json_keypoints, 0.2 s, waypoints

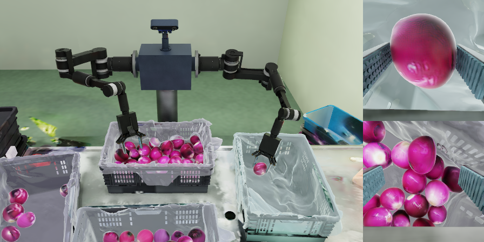R 537 -163 234, 31 15 -94, 52 -85 4, 84. L 507 539 79, 19 -24 -95, 57 82 -9, 72. Base. Camera 1846 87 1321, -83 0 -56, 0 100 0
{"right": {"points": [499.7, -180.4, 346.7, 510.2, -118.5, 231.8, 564.7, -207.4, 236.3]}, "left": {"points": [483.6, 568.2, 193.2, 532.7, 576.3, 74.9, 480.6, 501.5, 83.5]}, "base": [0.0, 0.0, 0.000]}

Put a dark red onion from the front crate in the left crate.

{"right": {"points": [508.4, -177.5, 326.7, 518.7, -115.8, 211.8, 572.6, -205.1, 216.1]}, "left": {"points": [483.1, 565.6, 179.7, 528.6, 569.2, 61.6, 482.5, 503.2, 69.5]}}
